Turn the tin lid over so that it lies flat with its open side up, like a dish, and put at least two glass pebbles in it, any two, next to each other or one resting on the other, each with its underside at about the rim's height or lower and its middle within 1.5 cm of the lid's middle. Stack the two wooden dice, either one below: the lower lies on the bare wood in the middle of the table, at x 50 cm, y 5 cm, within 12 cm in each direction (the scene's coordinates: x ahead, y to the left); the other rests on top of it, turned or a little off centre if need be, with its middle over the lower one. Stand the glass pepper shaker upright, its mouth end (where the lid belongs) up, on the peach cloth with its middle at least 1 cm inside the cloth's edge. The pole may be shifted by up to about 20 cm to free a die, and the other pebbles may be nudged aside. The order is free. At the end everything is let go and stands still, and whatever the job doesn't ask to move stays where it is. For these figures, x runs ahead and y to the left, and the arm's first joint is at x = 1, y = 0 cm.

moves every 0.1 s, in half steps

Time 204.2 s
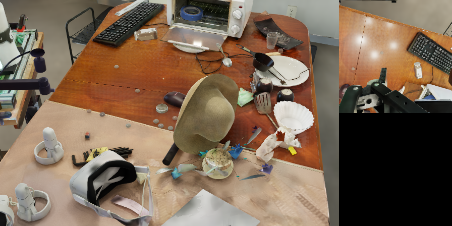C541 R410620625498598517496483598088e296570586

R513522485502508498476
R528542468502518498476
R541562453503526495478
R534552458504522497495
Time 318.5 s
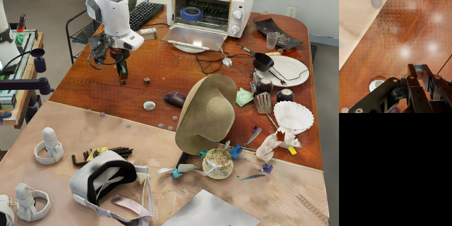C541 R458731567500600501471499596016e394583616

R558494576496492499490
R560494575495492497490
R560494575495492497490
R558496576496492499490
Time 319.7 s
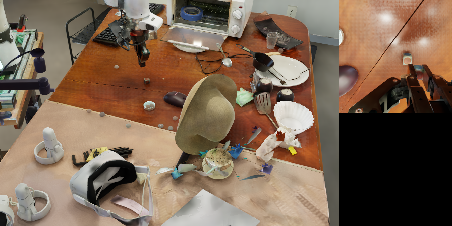C541 R474731594502600501460500592016e393586624

R519534504495504503490e524532509
R518534500496504501490
R517534494496504501490
R519536492496504501490
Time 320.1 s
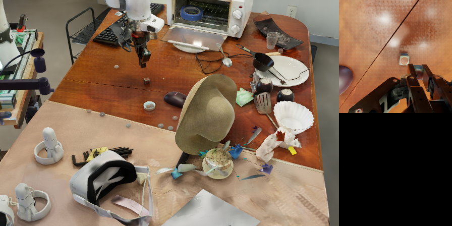C541 R474734596501600501460499592016e394588625

R518534490494504501490
R518530490494504499490
R516526490494504499490
R517522492496504499490
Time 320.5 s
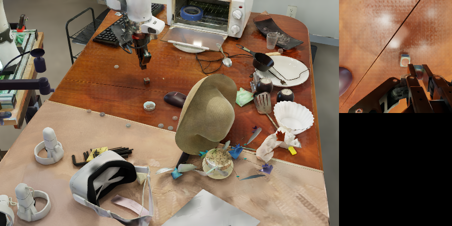C541 R474735596500600501460499592016e395589625

R517520492496504499490
R517518492496504499490
R514518491496504499490
R511514492
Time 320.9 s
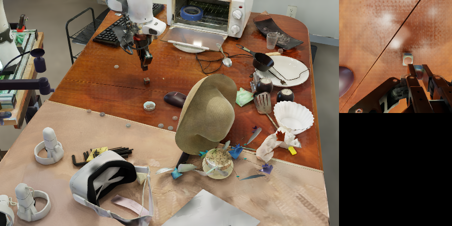C541 R476737595501600500461501592016e396591625

R505510495
hold
hold
R498494502
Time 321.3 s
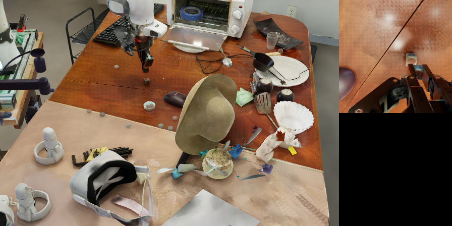C541 R477738595501600499462502592016e397593626

R498492502
R496492503
R496494503
R496494503
R496494503
R496494503
R496494503
R496494501
R494496501
R494498499
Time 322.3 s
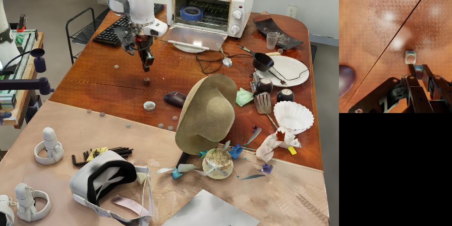C541 R477737595502600499462502592016e397592626

R491500498
R491500498
R493500497
R496498499
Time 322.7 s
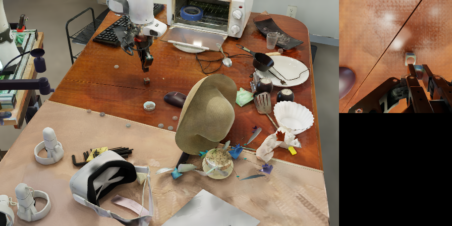C541 R476738595501600499462501592016e397592626

hold
hold
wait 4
R502516498
R503526495
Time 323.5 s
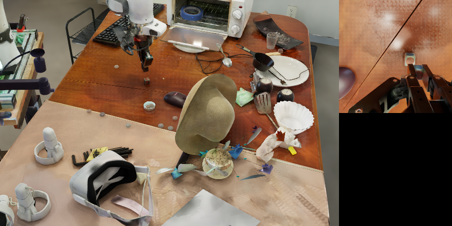C541 R476737595501600499462501592016e397592625

R503530495
R505538495
R507542494
R511544494
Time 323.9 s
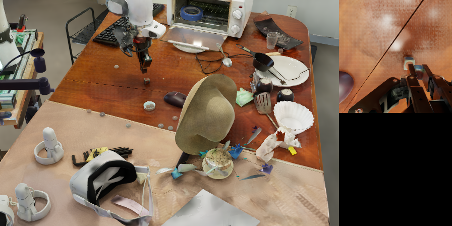C541 R475739595500600499462501592016e397592625

R515538495
R518538496
R522538498
R522536499
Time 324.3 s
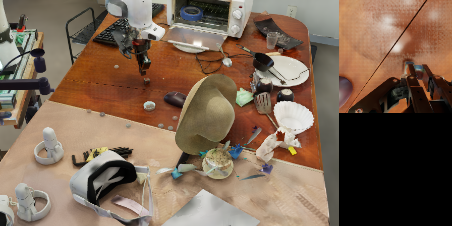C541 R474741594499600499462501592016e398593625

R524536499
R524536499
R527532501
R527530501
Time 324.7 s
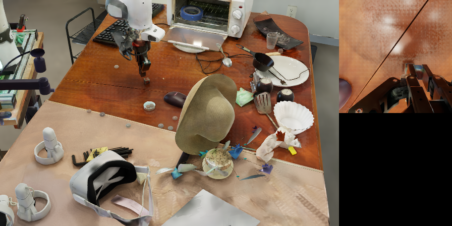C541 R473743594499600498462501592016e399594625

R527528501
R525526501
R524526499
R520524498
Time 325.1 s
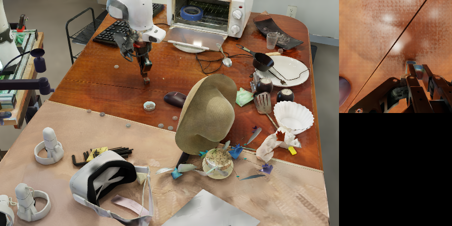C541 R475744594500600499461501592016e400596625

R516520497
R510510498
R504502501
R501494504
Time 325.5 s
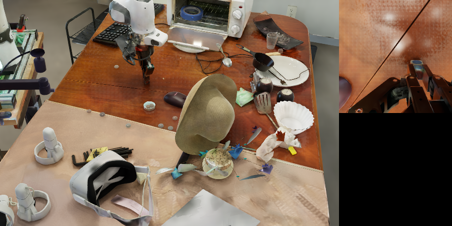C541 R477747594501600498461502592016e402599626

R497492505
R495492503
R495492503
R495492503
R495492503
R495492503
R495492503
R492494502
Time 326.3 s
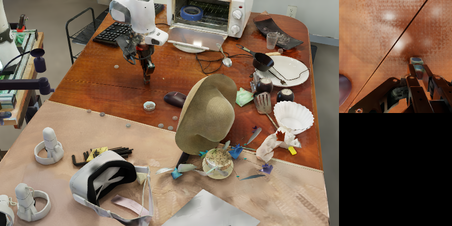C541 R478747594501600499461502592016e402599626

R492496500
R490498500
R492500500
R496500499
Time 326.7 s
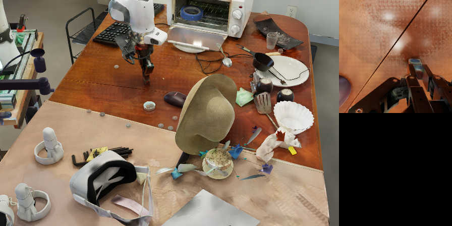C541 R477746594501600499462501592016e401598626

hold
hold
hold
hold
R502500498500500500524
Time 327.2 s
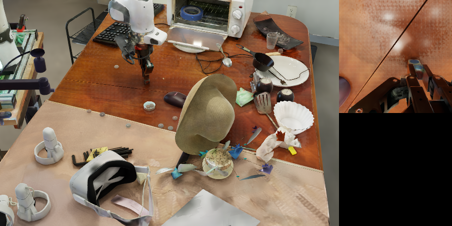C541 R476746594501600499462501592016e401598626

R502500498500500500524
R502500498500500500524
R502500498500500500512
hold
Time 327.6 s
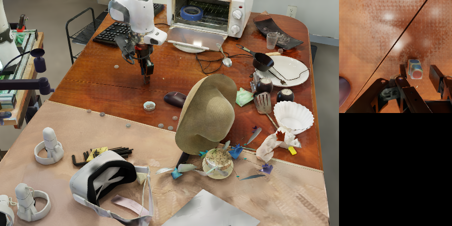C541 R476746594501600499462501592040e401598626

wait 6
R501482504
R499464506
R493438528500500498500
R484418552502502498500
R471426579502504498530
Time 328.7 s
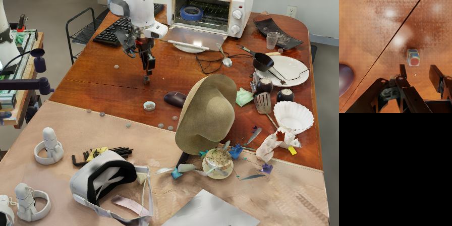C541 R478739597504600499461502592041e398594627

R465442597503506495530
R461462600503506495528
R464478593500506492514
R469486588500508490500
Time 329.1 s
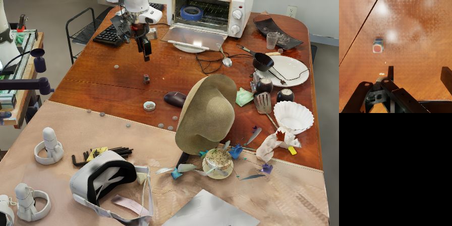C541 R474733612508600501462502593070e389587630

R474492591501508487500e466478511
R477492595503510485500e469480508
R477490599505510485500
R477488599507510484500
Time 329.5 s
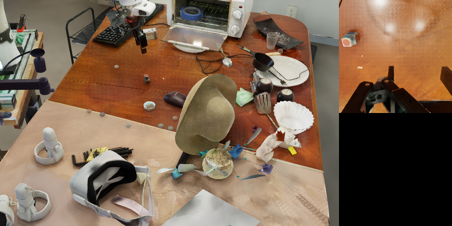C541 R472732626515599502464504593070e385585633

R478486601509510484500
R478488601509510482500
R477488599507512482500
R477490599507512484500
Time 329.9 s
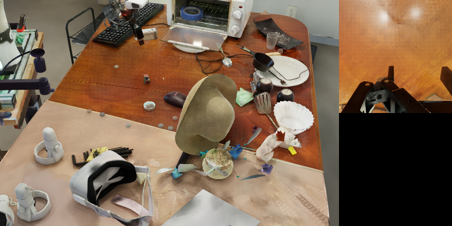C541 R469731638523597504467503594070e382584635

R477490599507510484500
R478490601507510484500
R480490600507510486500
R482490602507510486500
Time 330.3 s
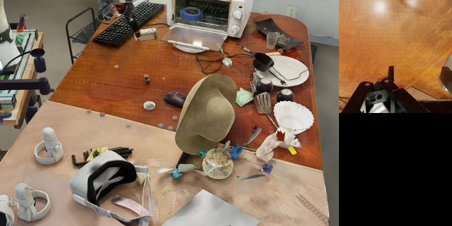C541 R465729654531595506470504595070e377584639

R486490603507510486500
R491496606507510486500
R496504601508510488500e482528541
R500512590506508491500e487534544
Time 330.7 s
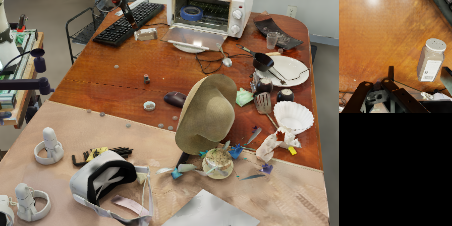C541 R462727668536593509472502596070e373584643

R506518570504508491500
R513528554503506493500
R518532547501506494500
R519534543501506494500
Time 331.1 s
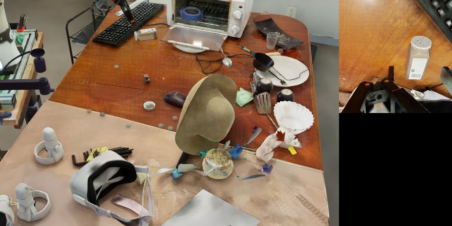C541 R461728675538592510473501596070e371587646

R520532539501506494500
R517530535501506496500
R516530529501506496500
R518530527502506498500
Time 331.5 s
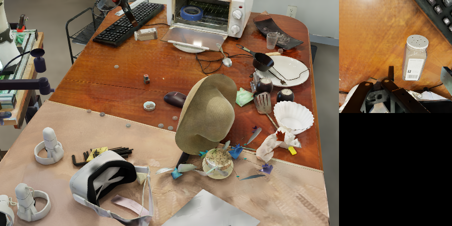C541 R462730677539592509473501596070e372590648

R517532525
R517532523
R515528521
R512526520
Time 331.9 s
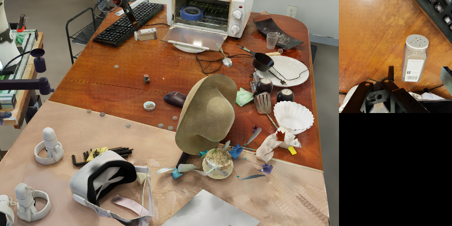C541 R463732678539591509473502596070e372592650

R510522518
R510518516
R510518516
R510516516
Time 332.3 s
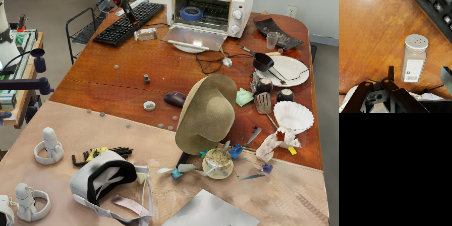C541 R463732679540591509474502597070e372593650

R509516514
R508514509
R505510503
R504502499
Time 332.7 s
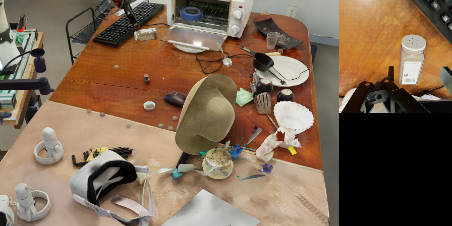C541 R464735680540591509476501597070e373595652

hold
R500494498
R498492500
R496494501
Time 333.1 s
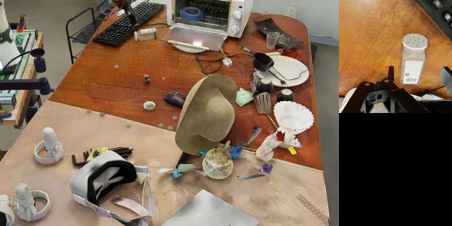C541 R465735680540591509476501597070e374595652

R494494501
R494494501
R494494501
R494494501
R494494499
R494496499
R493498497
R493500495
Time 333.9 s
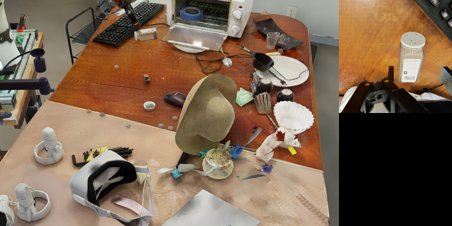C541 R465734681541591509476501597070e373595652

R494500493
R495500495
R497500496
hold
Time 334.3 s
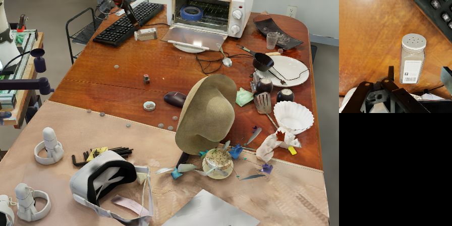C541 R465734680540591509476501597070e373595652

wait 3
R511524502
R519544502
R525560503
R531558504
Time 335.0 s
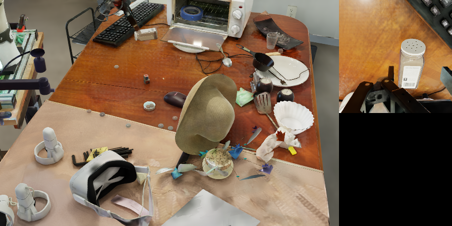C541 R463737680538592510475500597070e375596651

R540560504
R540556508499502494500
R537554511499502494500
R535550511499502494500
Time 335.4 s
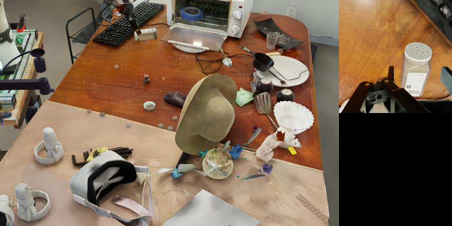C541 R466742680538592509475501597070e379600651

R533542510
R531538510
R530538508
R530538508
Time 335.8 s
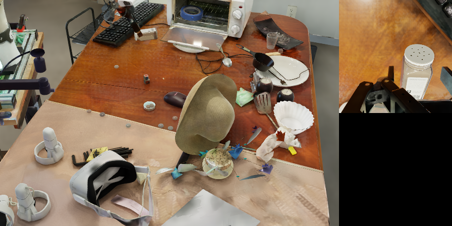C541 R467745681539592509475501597070e381603652

R530538506
R528534507
R526528505
R524524505
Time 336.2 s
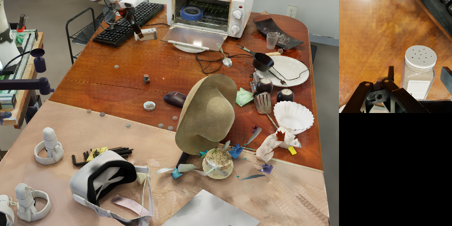C541 R468747681539592509475501597070e382605653

R522522506
R521522504
R521522504
R519520502
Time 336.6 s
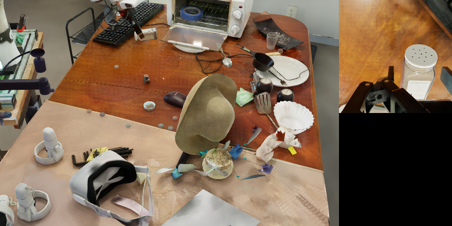C541 R469748681540591509475501597070e383606653

R515516501
R509510502
R503502504
R499496504
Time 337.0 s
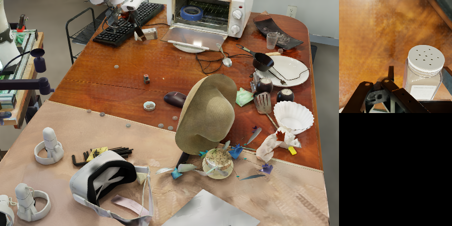C541 R471751681541591508476502597070e384609653

R496492503
R496492501
R496492499
R496494499
R496494499
R496494499
R494494499
R493494497
